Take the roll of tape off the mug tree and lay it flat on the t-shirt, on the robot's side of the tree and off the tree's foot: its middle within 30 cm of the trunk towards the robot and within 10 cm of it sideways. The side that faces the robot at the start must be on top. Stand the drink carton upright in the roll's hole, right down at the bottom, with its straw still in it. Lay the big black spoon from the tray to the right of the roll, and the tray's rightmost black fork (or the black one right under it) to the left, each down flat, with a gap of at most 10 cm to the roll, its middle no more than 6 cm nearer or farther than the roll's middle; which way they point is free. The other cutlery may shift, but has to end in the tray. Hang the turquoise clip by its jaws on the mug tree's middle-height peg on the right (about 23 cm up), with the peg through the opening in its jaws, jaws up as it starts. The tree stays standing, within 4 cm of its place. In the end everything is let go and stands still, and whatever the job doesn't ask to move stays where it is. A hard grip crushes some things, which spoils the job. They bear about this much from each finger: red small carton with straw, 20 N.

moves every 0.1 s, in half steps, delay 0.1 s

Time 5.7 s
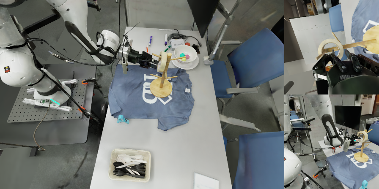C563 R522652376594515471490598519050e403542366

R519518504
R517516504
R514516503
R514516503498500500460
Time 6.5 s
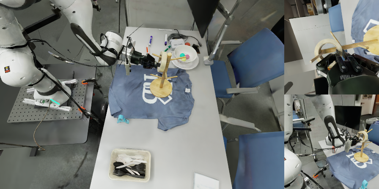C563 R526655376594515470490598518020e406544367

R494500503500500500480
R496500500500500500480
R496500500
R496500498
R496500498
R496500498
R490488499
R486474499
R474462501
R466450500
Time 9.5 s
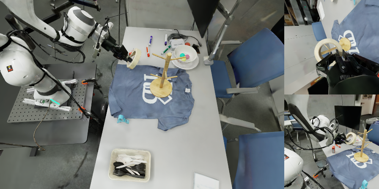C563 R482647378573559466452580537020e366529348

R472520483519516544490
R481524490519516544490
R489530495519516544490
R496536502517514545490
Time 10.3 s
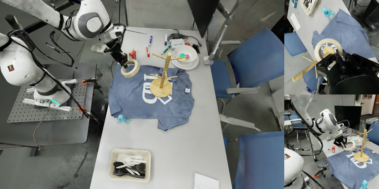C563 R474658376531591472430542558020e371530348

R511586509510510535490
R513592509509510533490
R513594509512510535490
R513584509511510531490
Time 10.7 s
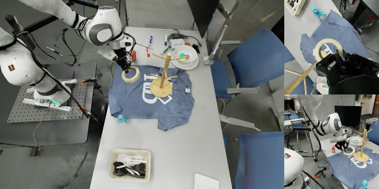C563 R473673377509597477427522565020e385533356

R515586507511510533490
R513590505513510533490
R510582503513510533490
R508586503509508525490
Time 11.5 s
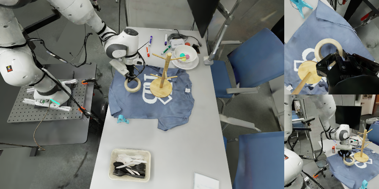C563 R474697377487598483429503571020e407544367

R503544512506502503490
R503540510508502503490
R501536510508502503490
R501532510506502503490
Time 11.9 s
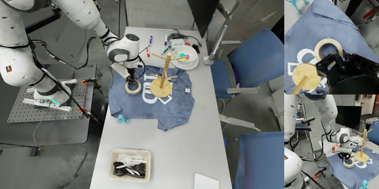C563 R474704377487598483429502571020e412549370

R501528510506502503490
R503524510506502503490
R501522510506502503490
R501522510506502503490
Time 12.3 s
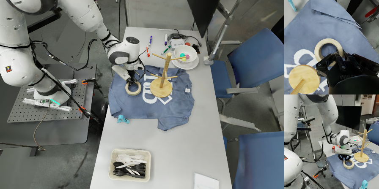C563 R474708377486598483429502570020e415551371

R501520510506502503490
R501516510506502503490
R501510510506504503490
R501504510506504503490
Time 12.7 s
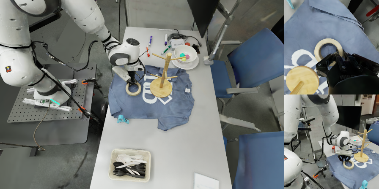C563 R474711377486598483429502570020e416553371

R499502510506504503490
R499502510506504503490
R499502510506504503490
R499502508506502503490
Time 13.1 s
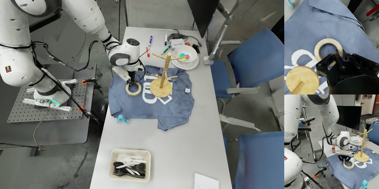C563 R475711378486598484430502571020e416553371

R497502508504500504490
R497502508
R497502506
R496502504
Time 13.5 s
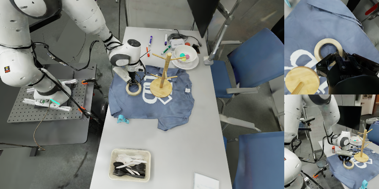C563 R475711379485598486430499571020e417553370

R496504498
R496504496
R498502496
R498502496500500500525
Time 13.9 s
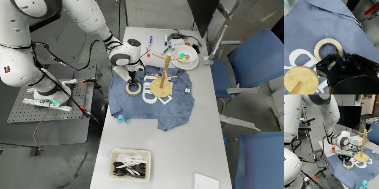C563 R475711379485598486430499571020e417553370

R498502496500500500525
R498502496500500500525
R500500496500500500515
R502496498
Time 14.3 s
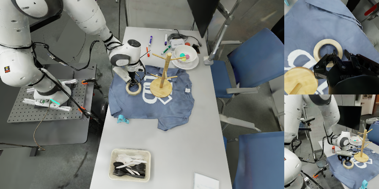C563 R474712379484598486430498571045e417553370

R504492500
R506492499
R504492500
R504494500
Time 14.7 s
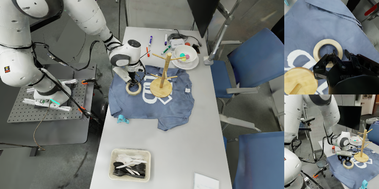C563 R474712379484598486429499571045e417554370

R502494498
R500494498
R500494498
R500464498
R498434498
R493404487500506500520
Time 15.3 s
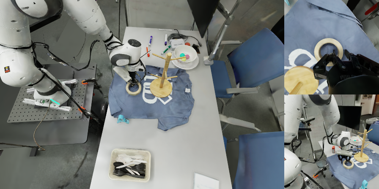C563 R476709379485598487430499571045e415552369

R487384475498512502520
R480398462498526502519
R477422452498540500506
R474450446498550500500
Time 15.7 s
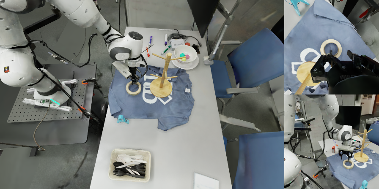C563 R477696377484598488434498575065e409546365

R472470445498554502500
R474478444496556502500
R476478446496558502500
R478474446498558502500
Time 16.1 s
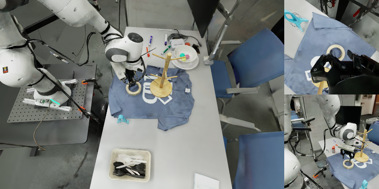C563 R475690369482598493455498590065e405541360

R479472448498558502500
R478470446498558502500
R478470446498558502500
R479470448498558502500
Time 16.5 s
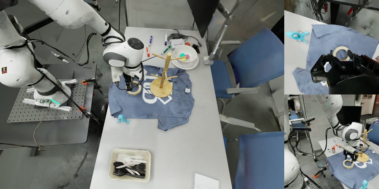C563 R475687360480598498482498598065e403540356

R479472448498558502500
R479474448498558502500
R479476448498558502500
R479478448498558502500
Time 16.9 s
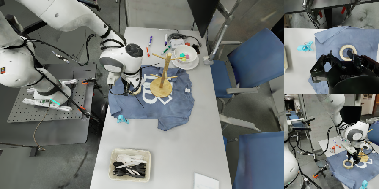C563 R474683351480598504513499599065e399538352

R479480450498558502500
R481482450500558502500
R481482452500558502500
R481484452500558502500
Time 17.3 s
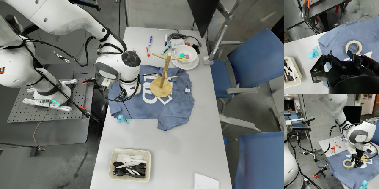C563 R473681343482598509536499593065e397537350

R481486452498558502500
R481488454498560502500
R483490453498560502500
R485492453500558502500
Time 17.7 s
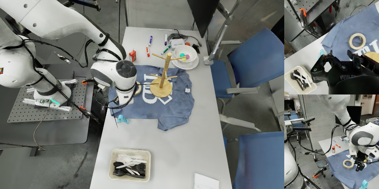C563 R472679335485598513561499580065e395536347

R487494451500558500500
R487496449500558500500
R487498449498558500500
R489498449498558500500
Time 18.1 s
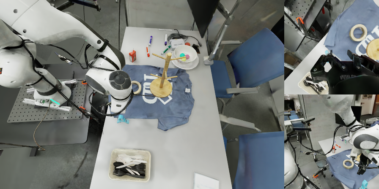C563 R471679327488598518580499560065e394535344

R489500451498560500500
R491500451498560500500
R491500449498558500500
R492500465498542500500
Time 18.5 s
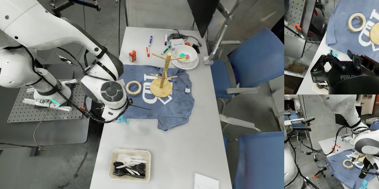C563 R470679318493598520593499536065e394535342

R493500469498540500500
R493500473498538500500
R493500473498538500500
R494500479498528500500
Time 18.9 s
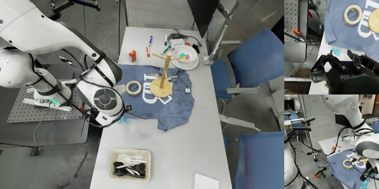C563 R469679313497598521598499517065e393535341

R494500481498526500500
R496500482498524500500
R496500482498524500500
R496500482498524500500
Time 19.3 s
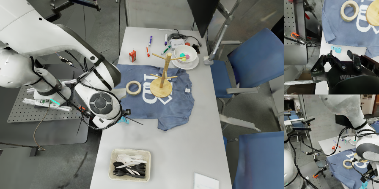C563 R469679309500598521600499506065e393535340

R494500481498526500500
R494502483498522502500
R495502488498516502500
R497502494498512500500
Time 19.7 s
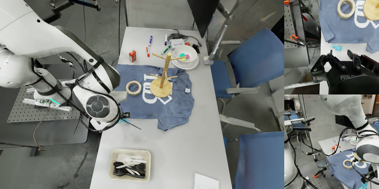C563 R468679307501598521600499498065e393535340

R498502498498508500500
R498502498498508500500
R498502498498506500500
R498502498498506500500
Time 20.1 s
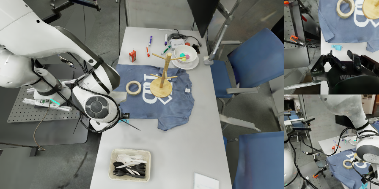C563 R468679306502598521600499496065e393535340

hold
hold
hold
hold
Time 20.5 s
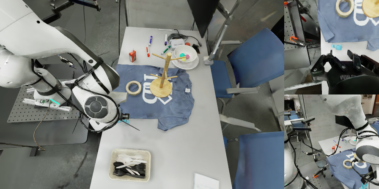C563 R468680306502598520600499494065e393535340

hold
R507520507
R513544513
R514562517
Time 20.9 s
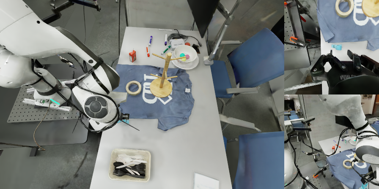C563 R469680307503598520600498492065e394536340

R514576517
R505578510498494504500
R500574502498494504500
R502554496498494504500
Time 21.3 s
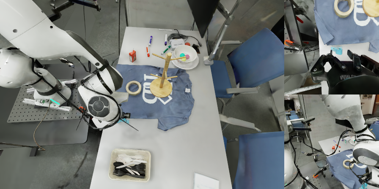C563 R469687310504598520600498491065e399537341

R505534491
R509520491
R513512493
R515512492
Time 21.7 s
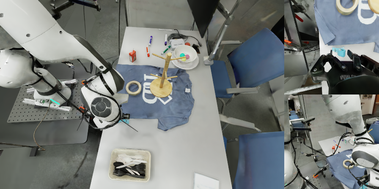C563 R468691310502598519600500491065e402539341

R513512493
R511512493502496500460
R506512495502498500460
R502510498502498502460
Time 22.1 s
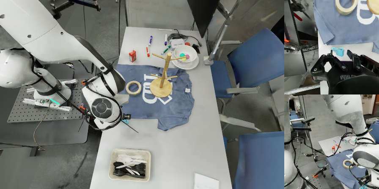C563 R469691309503598520600499493055e403540341

R500506502500498502460
R500502504500500502468
R496502504500500502468
R494502505500500502468
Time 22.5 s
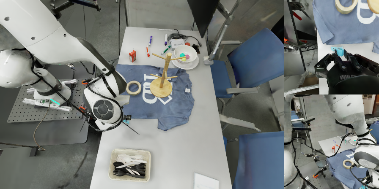C563 R470692309502598520600499493033e405541341

R494502505
R494502505
R494502505
R494502505
R494472505
R494442505
R511404511
R530368515
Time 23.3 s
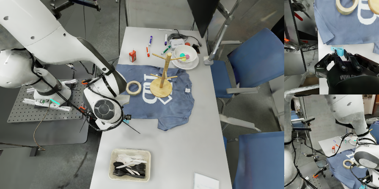C563 R470691309500598520600501494033e403540341

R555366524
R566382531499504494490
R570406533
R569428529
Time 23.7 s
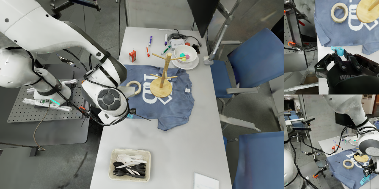C563 R478676314502598522600500493029e396536342

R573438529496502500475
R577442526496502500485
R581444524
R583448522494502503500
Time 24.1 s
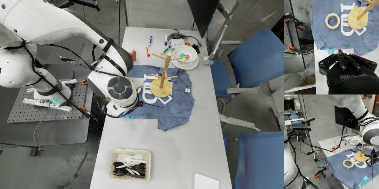C563 R488667320503597523600499493001e396536343

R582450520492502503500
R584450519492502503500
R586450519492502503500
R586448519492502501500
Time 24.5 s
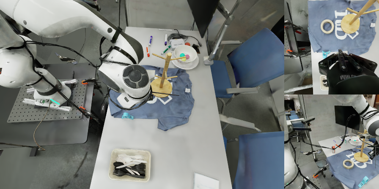C563 R500661326503597524600499492001e399538345

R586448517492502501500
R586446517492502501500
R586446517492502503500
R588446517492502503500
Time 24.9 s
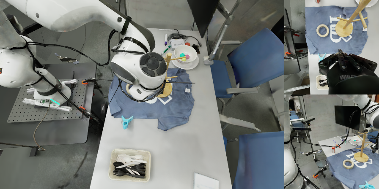C563 R512654332503597524600499492001e405540347

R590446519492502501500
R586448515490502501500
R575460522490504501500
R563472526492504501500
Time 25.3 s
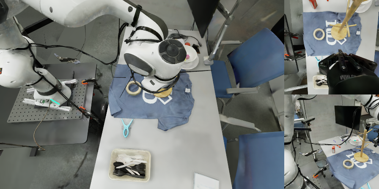C563 R524647338502597524600499492001e411544348

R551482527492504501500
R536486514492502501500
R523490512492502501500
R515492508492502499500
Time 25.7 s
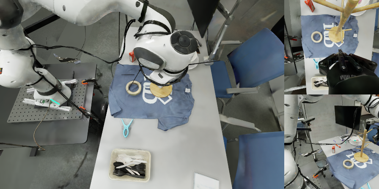C563 R529647343502597523600500492001e415547350

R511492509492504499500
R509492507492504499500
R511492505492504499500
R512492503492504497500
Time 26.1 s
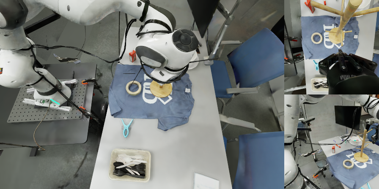C563 R530649346501597523600501493001e416548351

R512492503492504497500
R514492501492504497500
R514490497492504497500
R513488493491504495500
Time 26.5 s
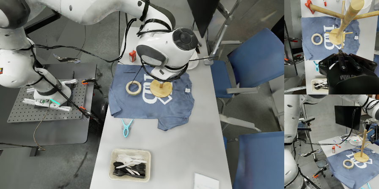C563 R530650349500597524600502493001e416548351

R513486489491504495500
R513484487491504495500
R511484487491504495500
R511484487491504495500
